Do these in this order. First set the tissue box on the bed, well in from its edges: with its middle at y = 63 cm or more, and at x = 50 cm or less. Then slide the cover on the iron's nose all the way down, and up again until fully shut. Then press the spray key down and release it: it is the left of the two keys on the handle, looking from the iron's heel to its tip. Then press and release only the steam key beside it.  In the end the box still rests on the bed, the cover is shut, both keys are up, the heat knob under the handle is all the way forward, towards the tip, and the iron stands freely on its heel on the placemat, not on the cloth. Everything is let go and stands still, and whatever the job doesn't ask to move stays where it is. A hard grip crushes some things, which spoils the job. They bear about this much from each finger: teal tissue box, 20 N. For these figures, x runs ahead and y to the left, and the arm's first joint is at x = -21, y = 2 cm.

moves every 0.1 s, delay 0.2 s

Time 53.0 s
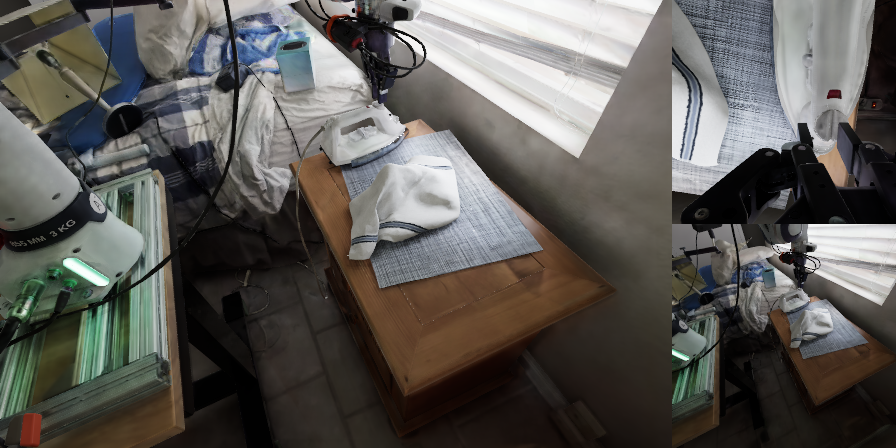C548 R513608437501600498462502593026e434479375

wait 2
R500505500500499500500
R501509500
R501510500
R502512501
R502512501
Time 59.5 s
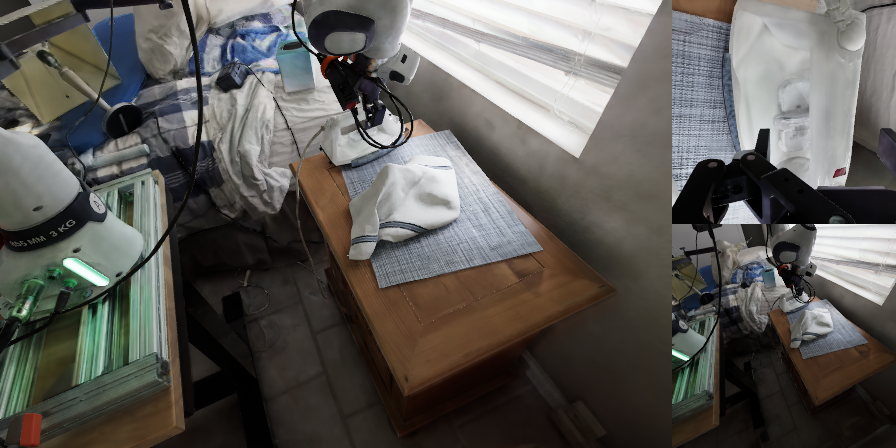C548 R499617433482590540466456583080e445478355

R486518513
R491514512
R495510511
R496508512503500499500
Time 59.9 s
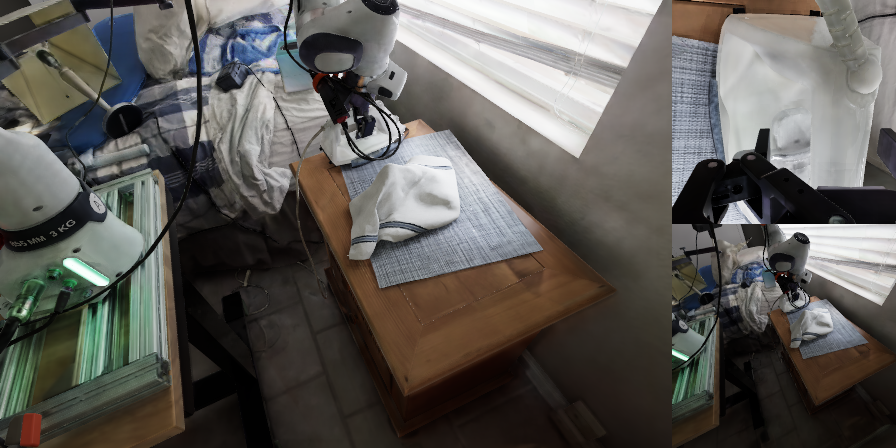C548 R494624436481590540466456583080e447482356

R498504511
R499500509
R503496509
R506495509
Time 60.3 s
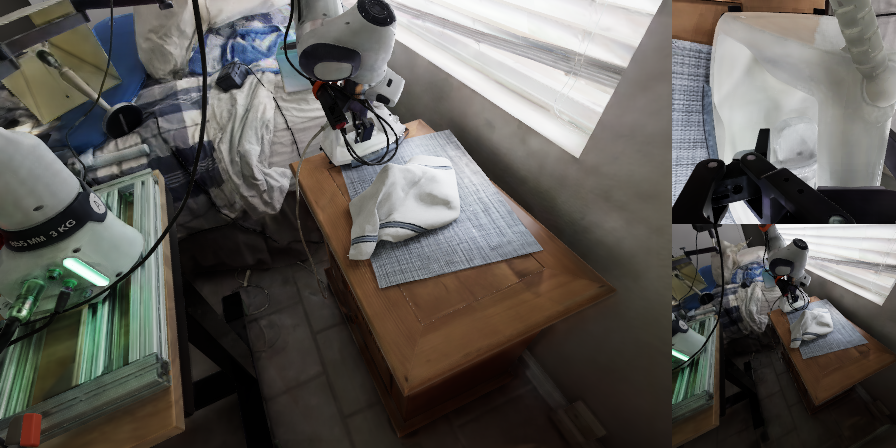C548 R493628438481590540466456583080e448485358

R504496508
R504496508
R504497507
R504496506
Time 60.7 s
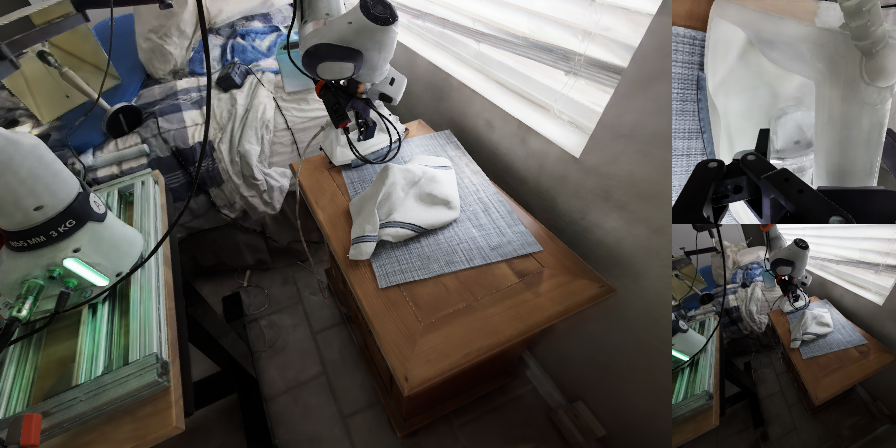C548 R496628439483589541466455583080e449486358

R505497507
R506497507
R505497507
R503497506
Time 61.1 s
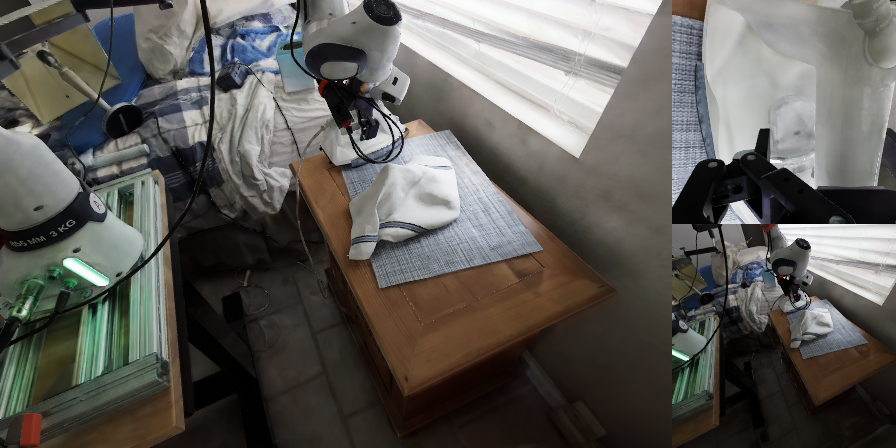C548 R498627440483589542467455583080e449487358

R500497505
R499497504
R498497504
R498496504
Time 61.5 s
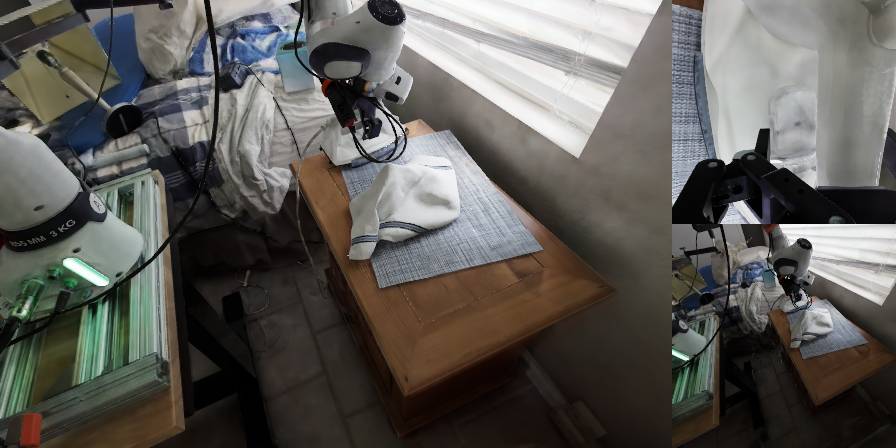C548 R499628440482589542467455583080e450487359

R499496504
R499497502
R499497501
R499497500
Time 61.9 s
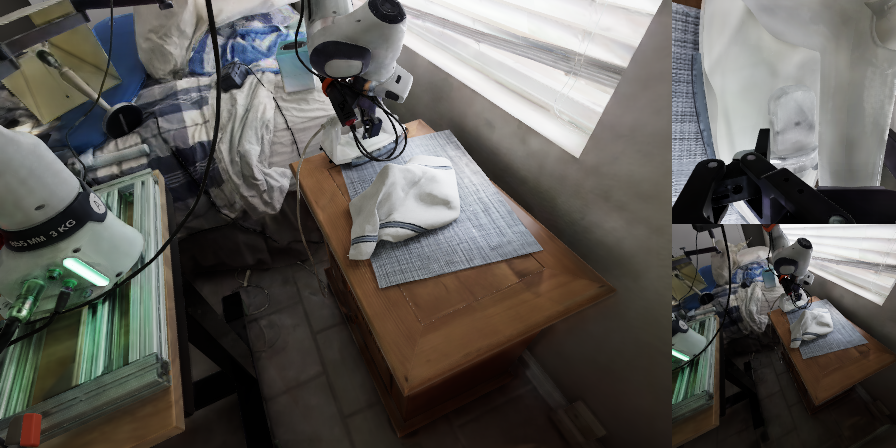C548 R499627441482589542466455582080e449488360

R499497500
R499497500
R499498500
R499498499
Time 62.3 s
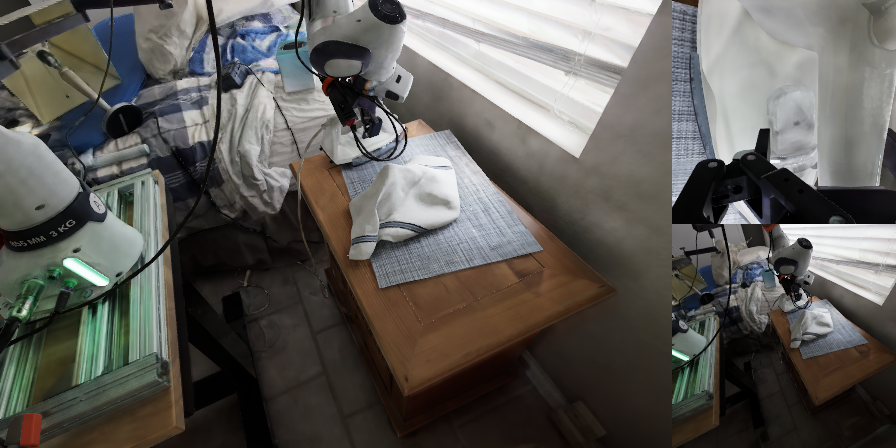C548 R499627442482589542466454582080e449487360

R499498499
R499498499
R499498499
R499498499
R499498499
R499498499
R499498499
R499498499
R499498499
R499498499
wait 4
R500489493
R500478487
R504473484497500500500
R507472483494499501500
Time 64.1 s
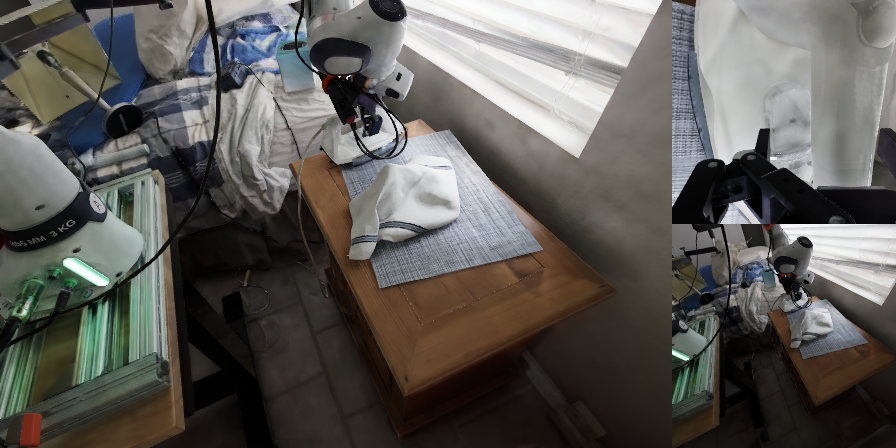C548 R499625442482589542466454582080e448486360

R513480488487499501500
R518491493480499500500
R524501500475499499493
R530506508474499498492
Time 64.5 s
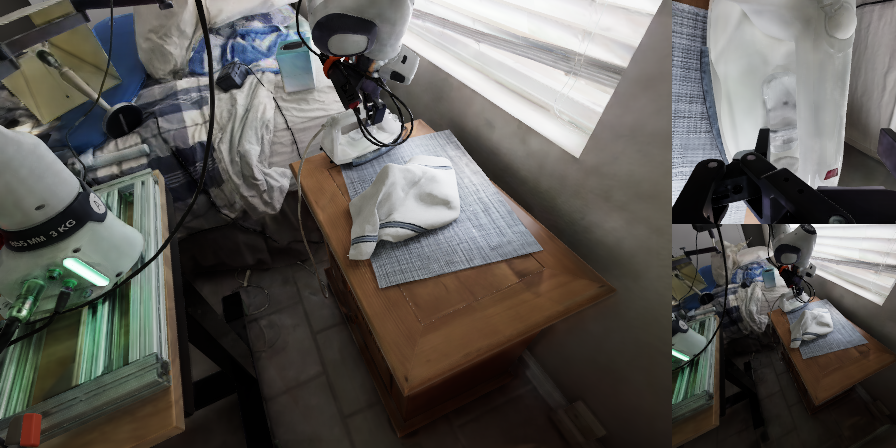C548 R501616438480591536465459584080e444480360

R533510510475499497489
R535516509477499497500
R535522506480499497500
R530525502485500497500
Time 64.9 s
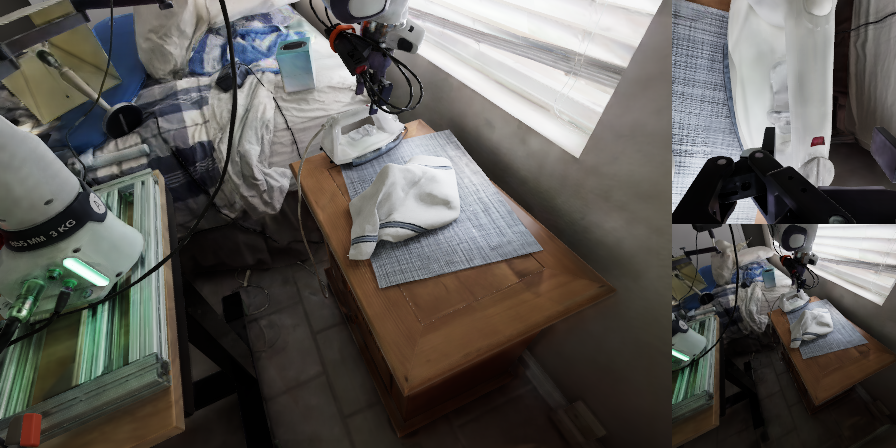C548 R504611440479596518463475589070e441481368

R528525501486500497500
R526522499487500497500
R525519499487500497500
R525517501487500496500
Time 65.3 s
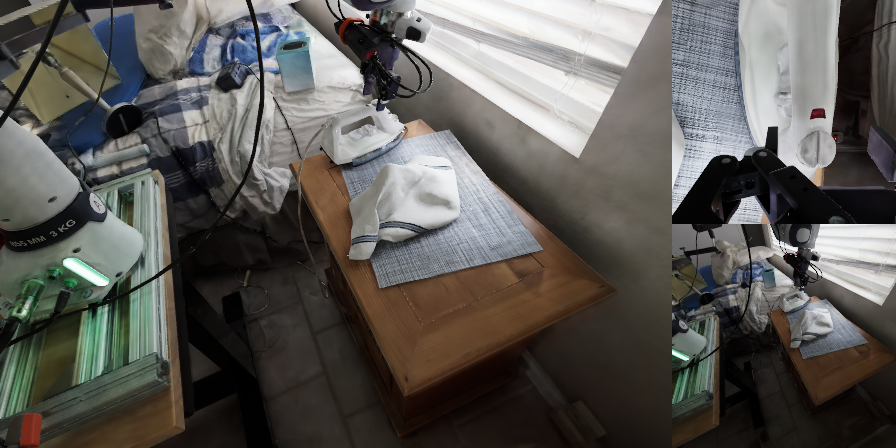C548 R509613442478597506461485591069e441488374

R525517501486500496500
R524517501486500496500
R521518500489501495500
R519519499491501495500
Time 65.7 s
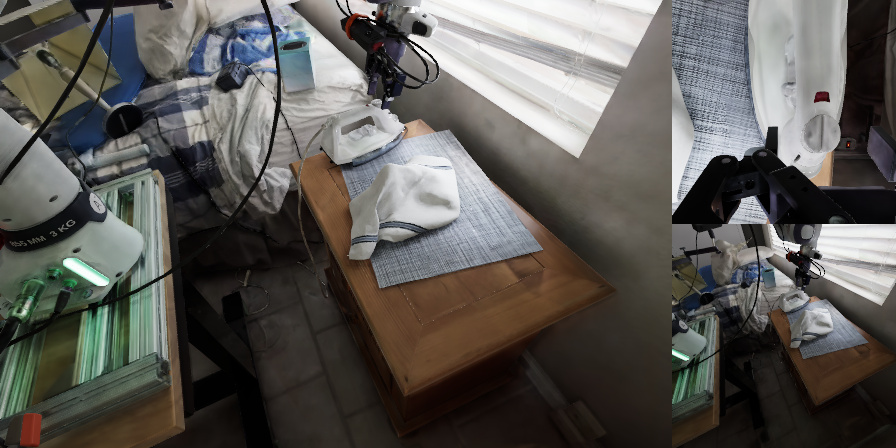C548 R512613442477597498460493592069e443495377

R516519496493501495500
R514517494493501495500
R514515493493501495500
R513514494493501496500
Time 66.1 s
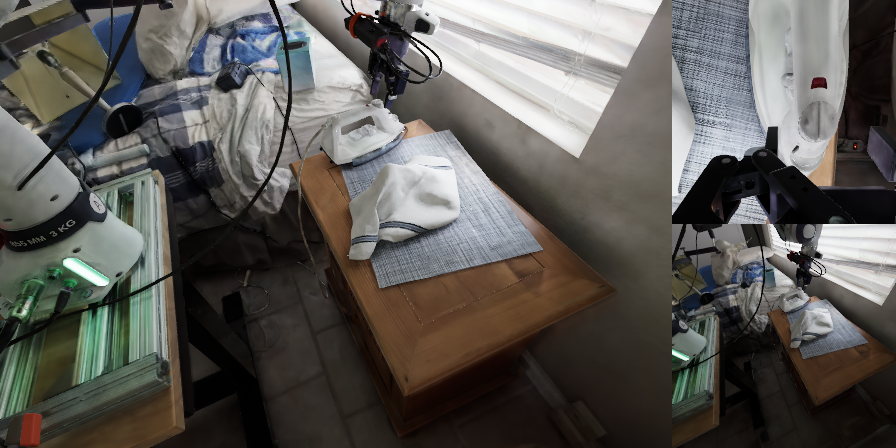C548 R514614444477597496460494592069e443499379

R511513497495501496500
R509510500497500497500
R507505502
R505499503
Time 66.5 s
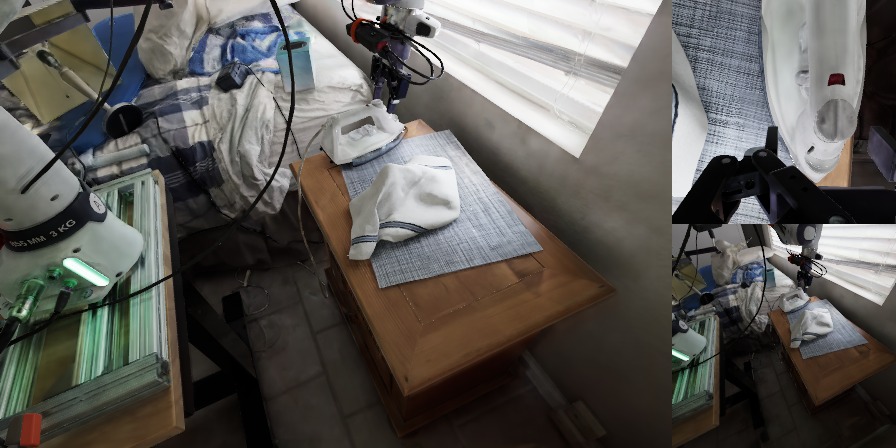C548 R515617442479597491461500592069e443501380

R503496502
R501495500
R499496499
R498498498
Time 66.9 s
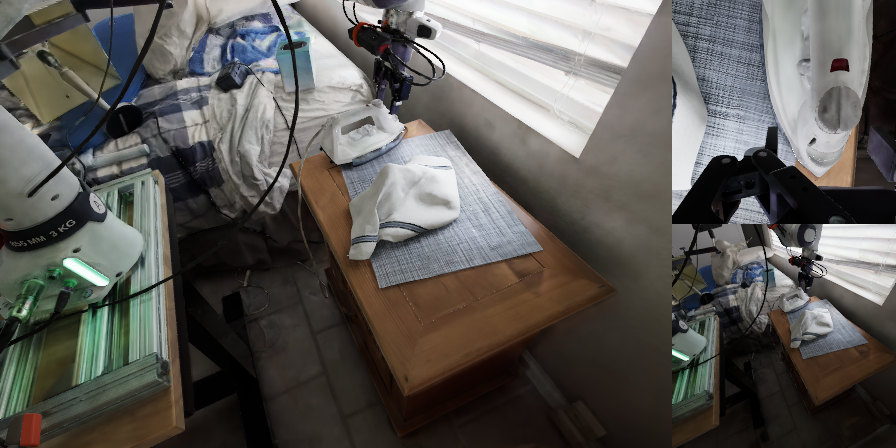C548 R517618443481598490461502592069e444504381

R497498498
R497498498
R498498498
R498498498
R498498498
R498498498
R498498498
R498498498
R498499499
R498499499
R498499500
hold
